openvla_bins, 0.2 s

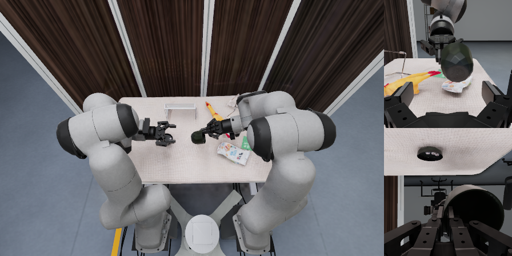R 63 17 1064, -95 21 25, 5 84 -54, 5. L -93 31 1055, 100 3 7, 1 85 -53, 85. Camera 1099, -1 -52 -85

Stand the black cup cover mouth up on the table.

128 135 133 128 151 114 0 109 129 142 128 116 132 255
